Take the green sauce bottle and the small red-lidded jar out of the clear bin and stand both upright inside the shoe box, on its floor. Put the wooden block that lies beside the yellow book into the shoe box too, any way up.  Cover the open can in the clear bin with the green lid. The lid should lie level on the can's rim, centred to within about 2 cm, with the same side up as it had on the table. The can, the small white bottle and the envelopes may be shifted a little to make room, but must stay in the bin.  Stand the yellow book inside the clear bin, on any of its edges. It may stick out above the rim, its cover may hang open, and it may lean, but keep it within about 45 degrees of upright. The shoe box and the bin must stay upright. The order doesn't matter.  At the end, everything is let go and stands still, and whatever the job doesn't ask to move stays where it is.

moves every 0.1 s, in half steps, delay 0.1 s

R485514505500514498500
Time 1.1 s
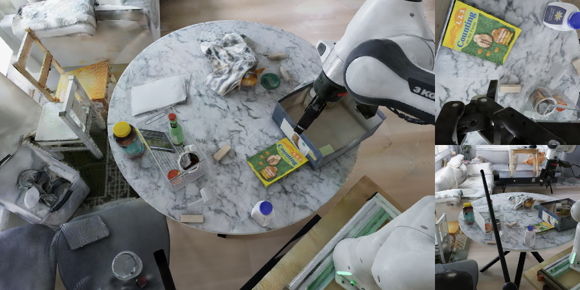C563 R554659348478596486444475421088e630579254

R471526511498528496500
R442550520497552492491
R421568526497572488492
R400590534496590483486
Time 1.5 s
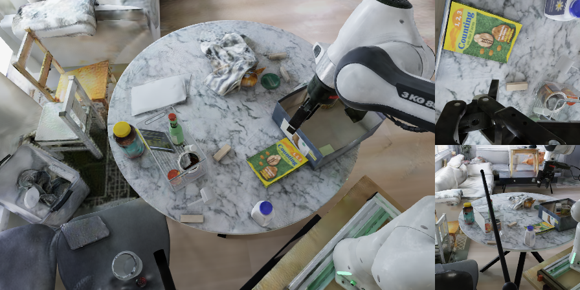C563 R550662349478597489432477431082e627578256

R389604539494604481493
R385610544492610481487
R382612548492614481494
R380610552492616481488
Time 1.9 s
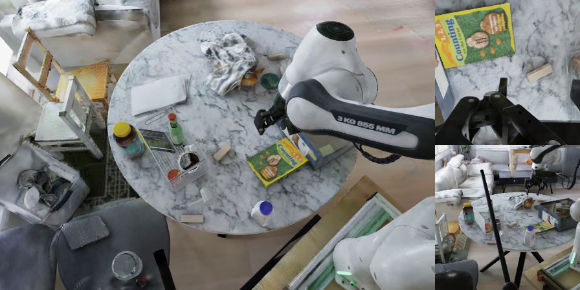C563 R534677353484599497405484473067e614575264

R376606555492616481493
R375608559494614481486
R375614563494614479491
R394628557496596483490
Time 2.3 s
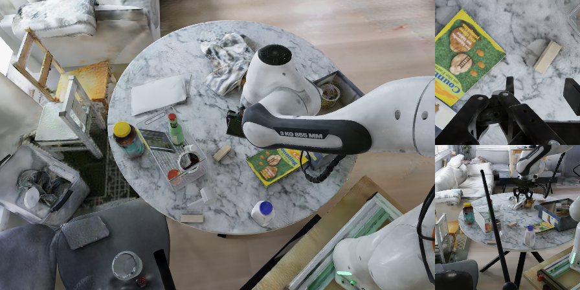C563 R517693357493600501405493531054e596575279

R410640553495580487500
R440630540497550492500
R463614528498528496500
R476568520500514498500
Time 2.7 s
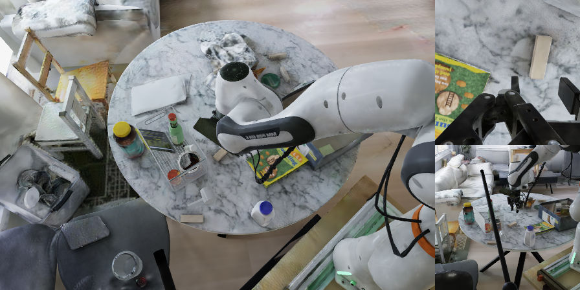C563 R507713362499600499422500563047e582582296

R484530514502508498500
R489502513504504498500
R491490513
R493490509
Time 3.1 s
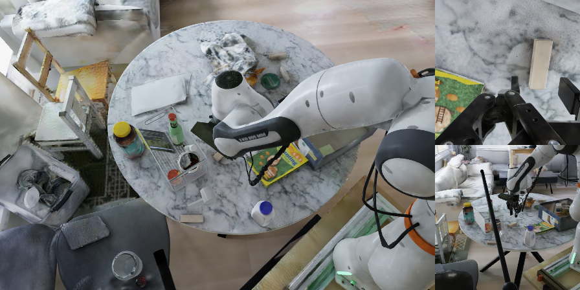C563 R505720363500600498424501565047e578585301

R495492508
R497494506
R500496502
hold
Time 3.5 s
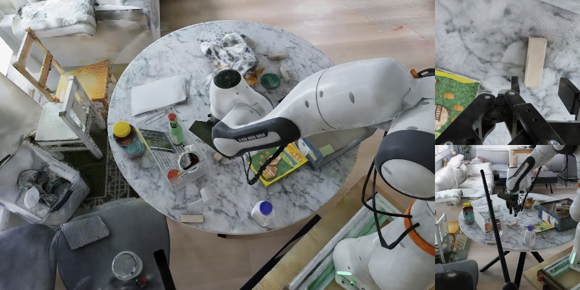C563 R504719364500600500425500566047e577585301

hold
hold
R500520502500502500500
R496540504498504500500
R492568503498506500500
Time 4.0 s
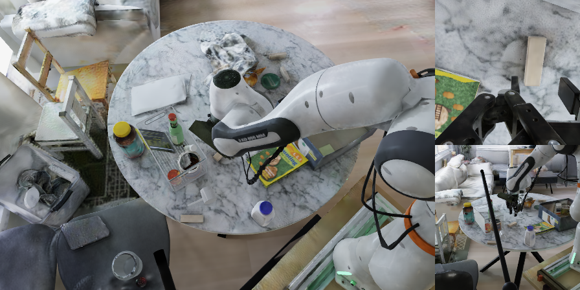C563 R504719365500600500425500567047e577586302

R485590507500506500500
R485594509
R485590509
R487580509
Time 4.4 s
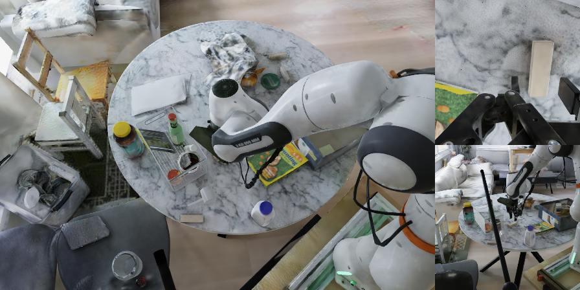C563 R504730364501600500427501569047e573590306

R487570509
R489546509
R489528507
R489514507
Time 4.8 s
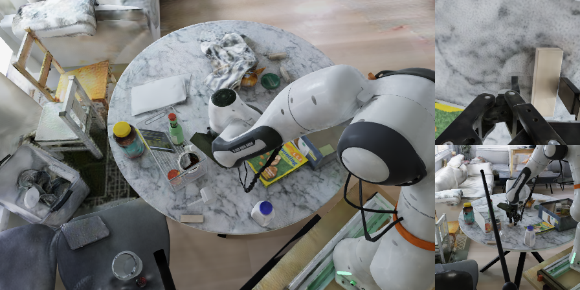C563 R504739365502600499427502569047e569594310

R491506507
R491504505502502502460
R496506504500502502460
R498506502500500502460
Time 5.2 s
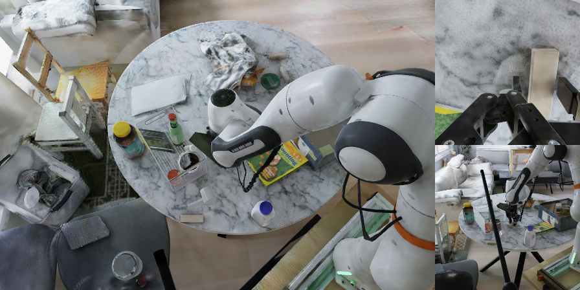C563 R503739365501600500428501569040e568595310

R498506500500500502465
R500504500500500500474
R500504500498500500476
R500504498498500500476
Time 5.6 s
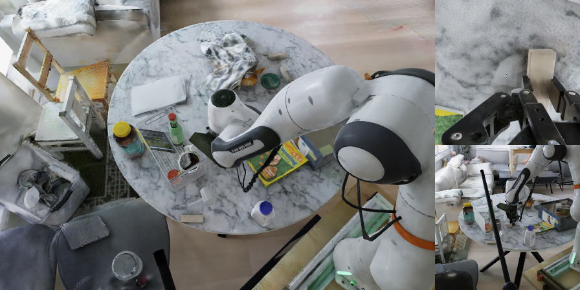C563 R502740365500600500428500569024e568595310

R500504498498500500476
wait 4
R500484498
R500464498
R502432498
R502402496
R507388495
R509386489
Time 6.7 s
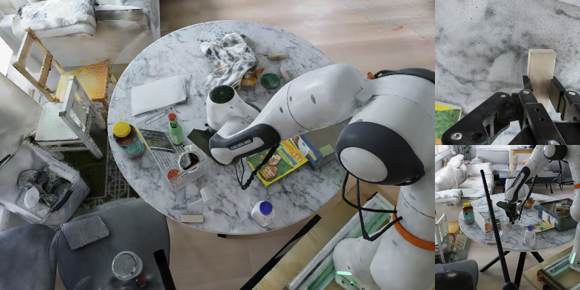C563 R501735367500600500429500570024e569594309

R512410485
R514438483
R514462481
R516474482
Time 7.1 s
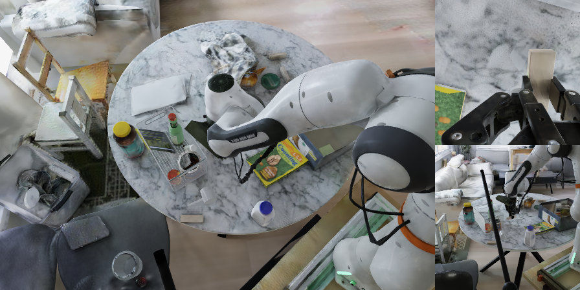C563 R500726368500600501429500570024e572590305

R516476482
R514476483
R511478487
R509484493
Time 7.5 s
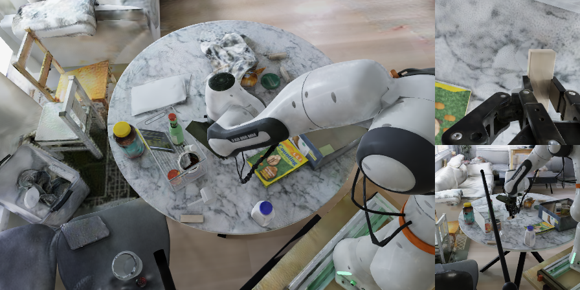C563 R501724366501600499428501569024e573589304

R506492497
hold
R500506502
R496506504
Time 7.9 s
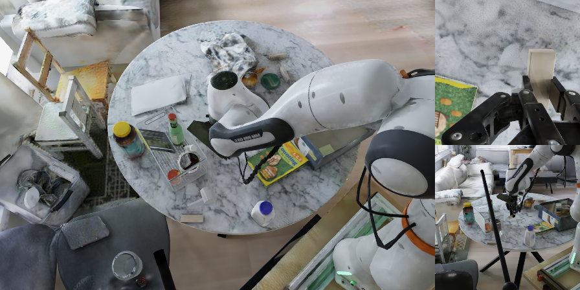C563 R503722365501600499428501569024e575587303

R494506503
R494506503
R494506503
R495506506
R495506506
R495504506
R493504505
R493502505
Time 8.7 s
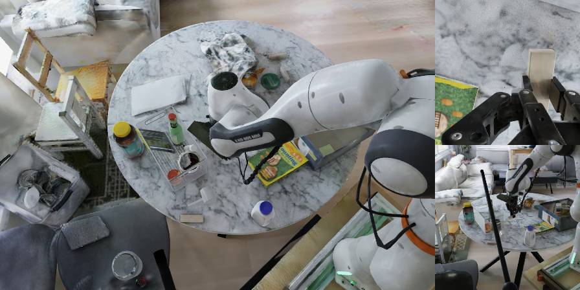C563 R503722365501600499428501569024e575587303

R493502505
R496500504
R498500504
hold
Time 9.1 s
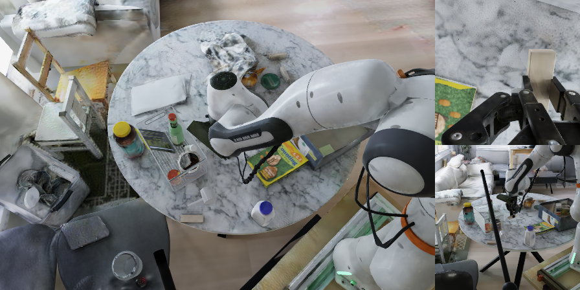C563 R502723365501600499428501569024e574588303

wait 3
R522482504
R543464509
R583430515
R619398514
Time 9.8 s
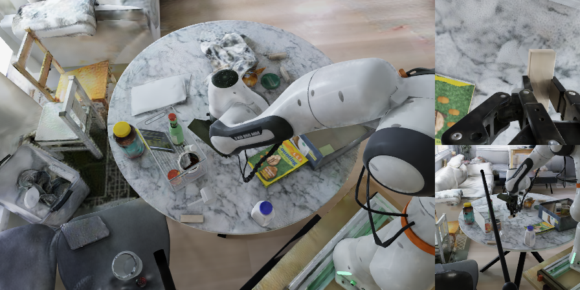C563 R504721367500600499428500569024e576587303

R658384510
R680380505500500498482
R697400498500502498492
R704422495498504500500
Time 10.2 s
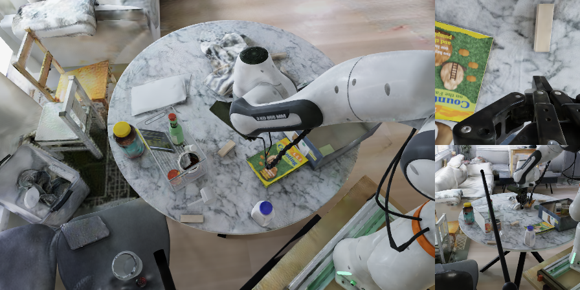C563 R523708375500600500429500570001e586581296

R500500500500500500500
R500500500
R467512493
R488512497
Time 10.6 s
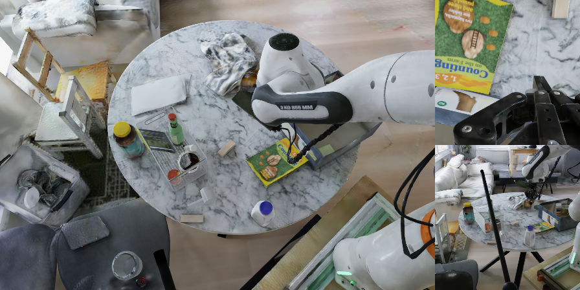C563 R535702377500600501428499570000e593577290

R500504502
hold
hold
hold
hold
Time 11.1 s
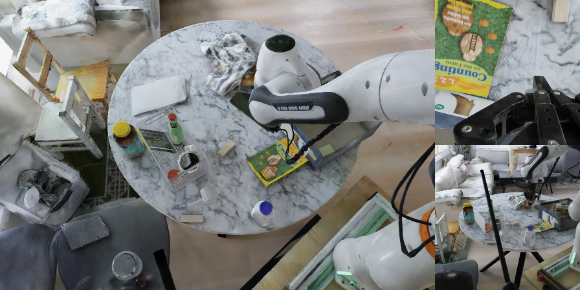C563 R534703377500600501428499569000e592578291

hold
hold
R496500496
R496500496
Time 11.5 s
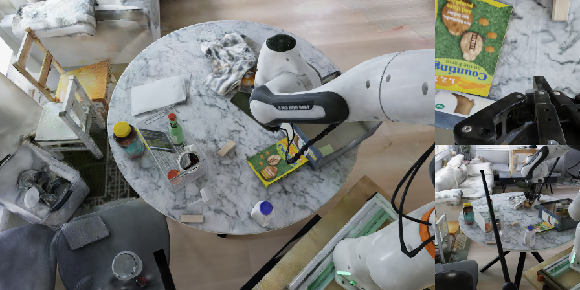C563 R534703377500600501429499570000e592578291

hold
hold
hold
hold
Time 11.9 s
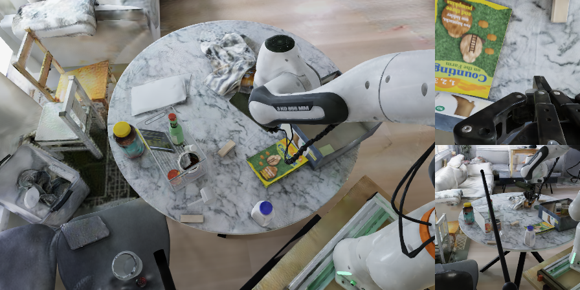C563 R534703377500600501429499570000e592578291

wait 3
R479510494500500500514
R455518489500498500512
R416532479500494500530
R384544476500492498522
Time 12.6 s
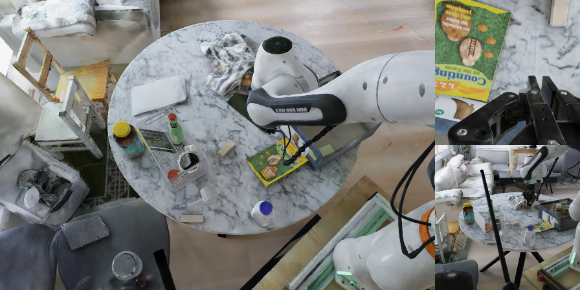C563 R531704375500600500429499570012e590578292

R374560477498492498534
R375572483498492498526
R406580496500494498518
R433584505502496498509
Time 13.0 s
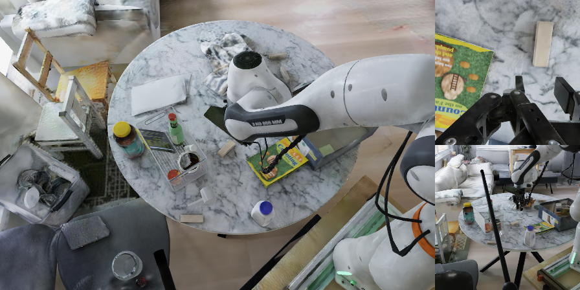C563 R513711369499600499426500567043e583582297

R465560512
R482534514
R492510515
R495496514
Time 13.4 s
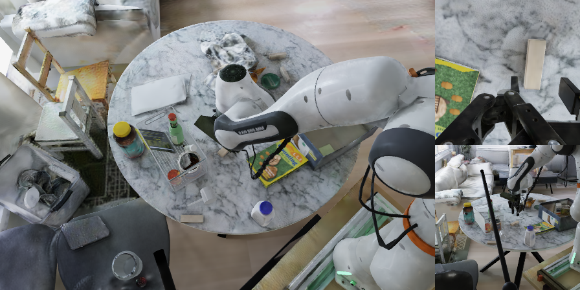C563 R507721369500600498426501567048e576586302

R497494512
R499498508
hold
hold
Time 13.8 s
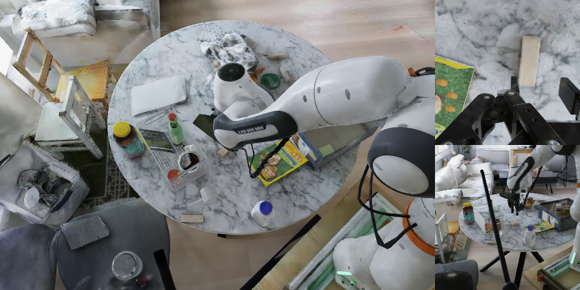C563 R507720370500600500425500566048e576586303

hold
hold
hold
hold
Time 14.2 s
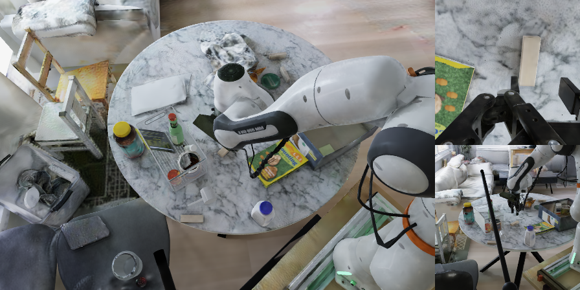C563 R507720370500600500425500566048e576587303

hold
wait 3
R500518498500502500500
R498540498500504500500
R498564496
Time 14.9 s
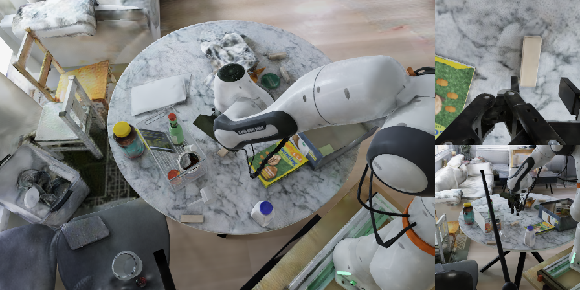C563 R507721370500600500425500567048e576587303

R498580496500506500500
R498582496
R500576496
R500564498
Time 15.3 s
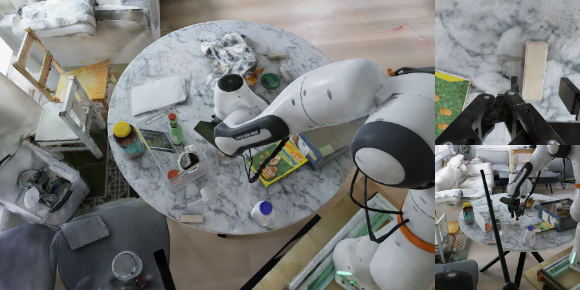C563 R507731370500600499427501568048e572591308

R500556500
R498534504
R497518506
R497504506
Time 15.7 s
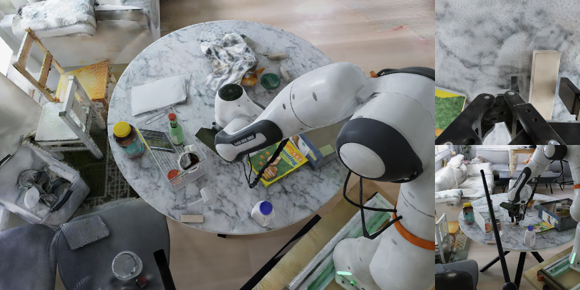C563 R507740369500600499427501569048e569595311

R499498506
R500496504502500498460
R500498502502500498460
R500498500500500500460
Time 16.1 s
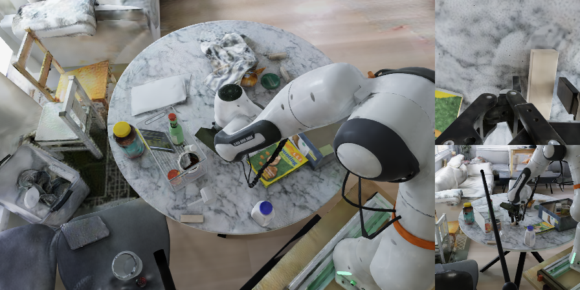C563 R507740370500600499427501569040e569595311

R500500498500500500465
R502500500500500500474
R502500500500500500475
R502500498500500500475
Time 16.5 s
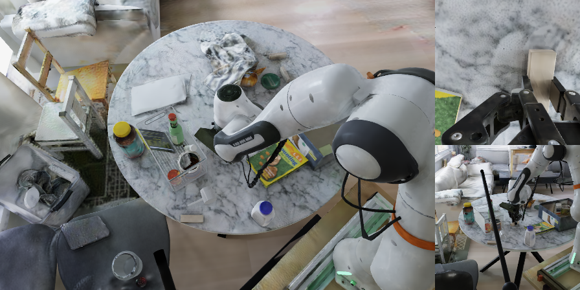C563 R506740370500600500427500569024e568595311

R502500498500500500475
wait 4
R502480498
R502460498
R500428498
R502402496
R507396491
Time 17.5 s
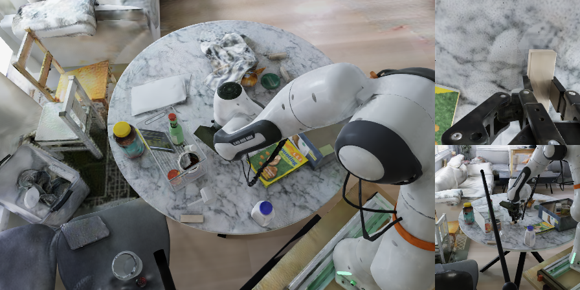C563 R506736371500600501427499569024e569594309

R509400487
R512430485
R512460481494500497490
R512482481494500497490
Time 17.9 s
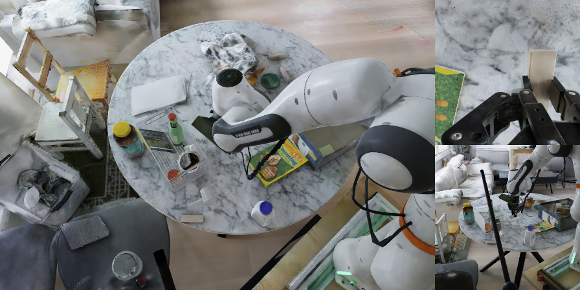C563 R505724372499600502427498569024e574589305

R512494481494500497490
R510494483494500497490
R508494485494500499490
R505492486
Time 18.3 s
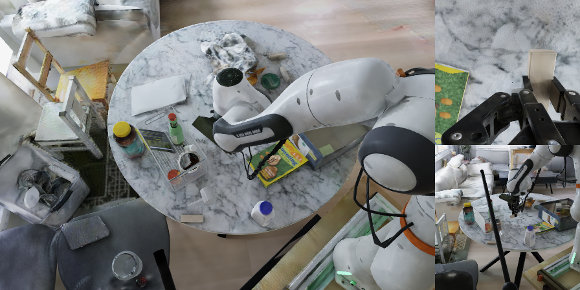C563 R506724371500600501427499569024e574588304

R505490490
R503492494
R502494496
hold
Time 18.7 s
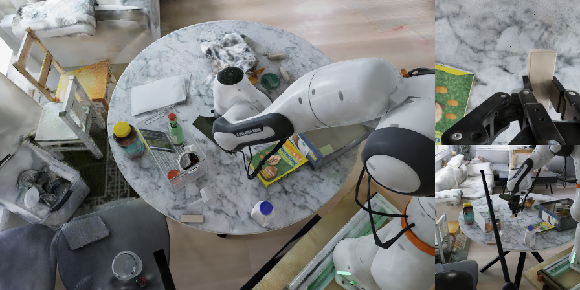C563 R507722370500600500428500569024e575588303

hold
hold
hold
hold
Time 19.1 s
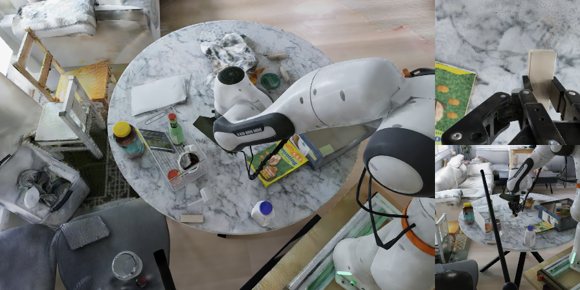C563 R507722369500600499427501569024e575587303

R498502504
R498502504
R498502504
R498502504
hold
R519484506
R539466510
R577432514
R609404513
R641390513
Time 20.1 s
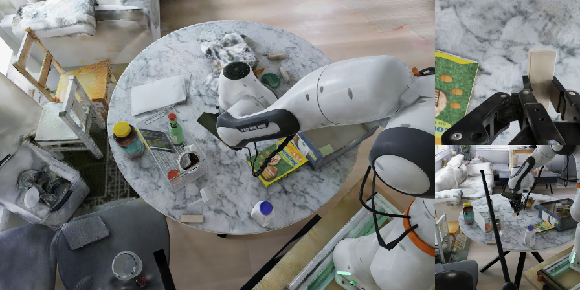C563 R512718372500600499427500569024e579585301

R662388509500502500490
R678408506500504500490
R684430505500506500490
R689458503500508500490
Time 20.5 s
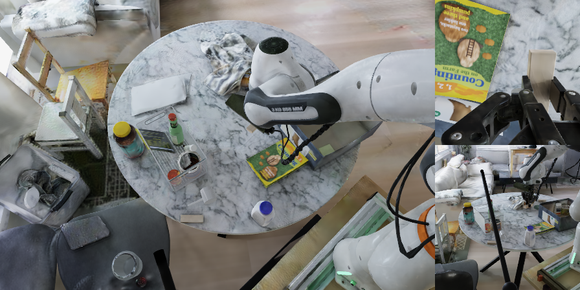C563 R535703377500600499428501570024e591578292

R688476505500508500490
R688488507500508500490
R688494511502508498490
R683504515502508498490
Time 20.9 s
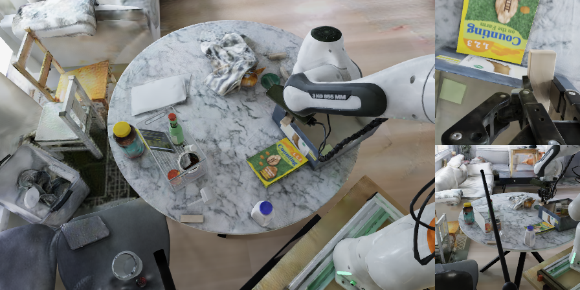C563 R563700380499600498432501573024e601575284

R681514517504508496490
R647556515504506496490
R613596516504504496490
R565634513505500494490
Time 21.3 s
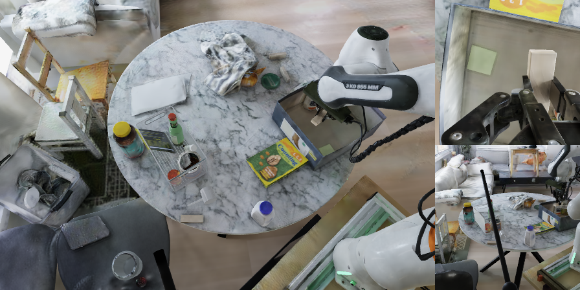C563 R589703381498600498436500577024e606575283

R531660513505500494490
R510660515
R504652517
R502624518
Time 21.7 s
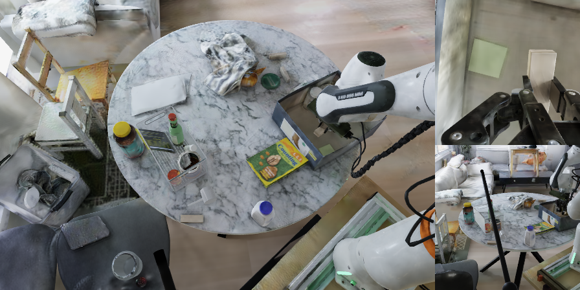C563 R595723380498600499437500577024e601578295

R500600518
R500562522
R502532524
R501514526
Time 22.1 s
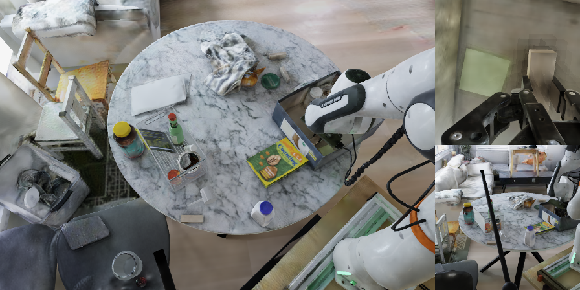C563 R595737380500600498437501577024e595583306

R502504524
R502504520
R502504518
R503506514502498498528
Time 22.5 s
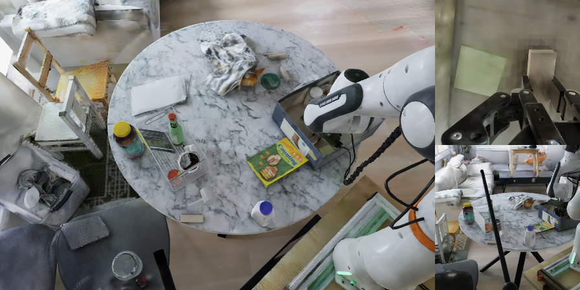C563 R594737381500600499436501577024e595584308

R503506510500498500528
R501506506500500500528
R502504502500500500519
R500502500500500500511
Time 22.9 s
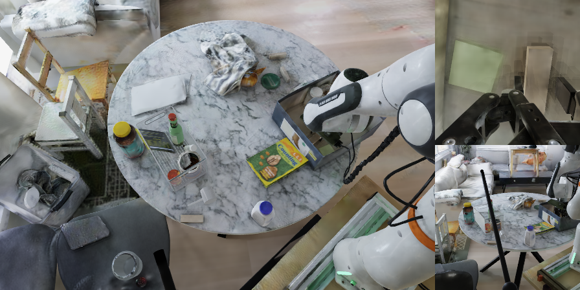C563 R595738383500600500436500577046e595584309

hold
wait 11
R500468498
R500440498
R500388498
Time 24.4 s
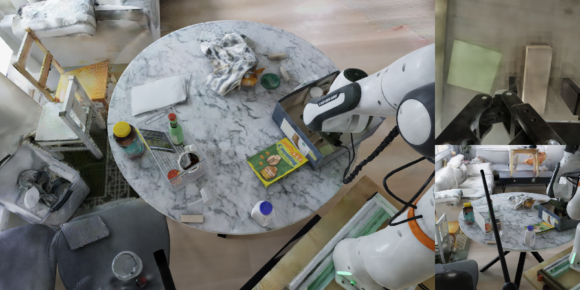C563 R595737383500600500436500577052e595584308

R499344492
R487310487
R476292481
R428320474498506498500
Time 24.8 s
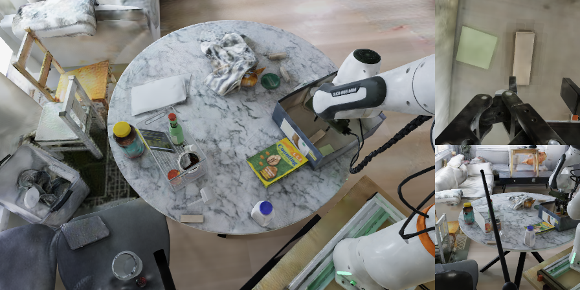C563 R594718386499600501434499575052e601578295

R388354472498508498500
R346408472496510496500
R326450476497510492500
R321476481495510491500
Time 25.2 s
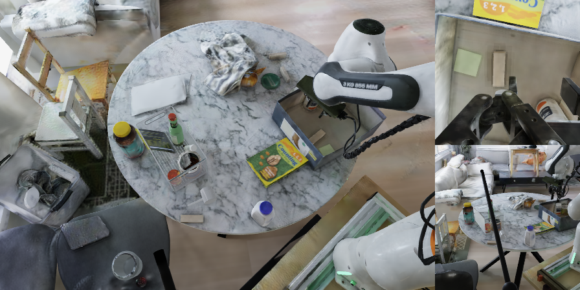C563 R576695383496600502435496576052e606575280

R320486487495512491500
R322488496493512491500
R319488501493514493500
R313488503493514493500
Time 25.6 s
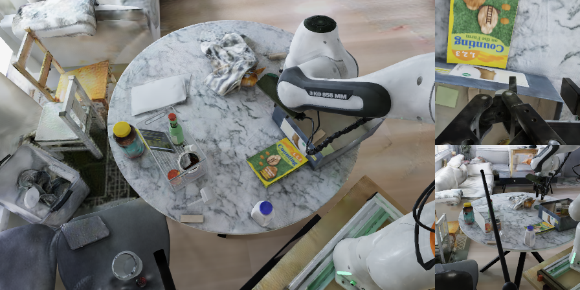C563 R548690380497600502436496577052e600575283

R311488505495514493500
R309488504495514493505
R309488504495514493505
R308488506495514493500
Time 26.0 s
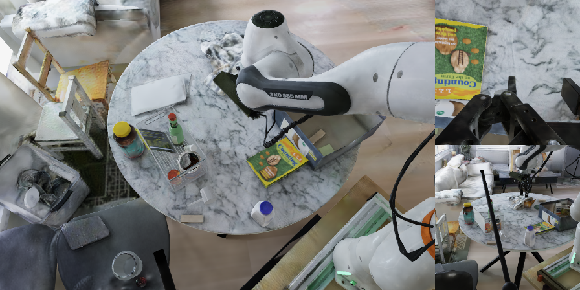C563 R519686379497600502438496579055e590578290

R306490508495514493500
R306490510495514491500
R304492510495514491500
R310494512497514492500
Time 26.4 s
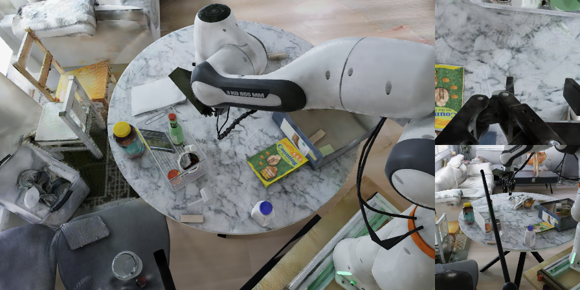C563 R490682377496600501440497580057e577585298

R313498515499512490500
R357522517499512490500
R397546522501512490500
R445546522503510490500
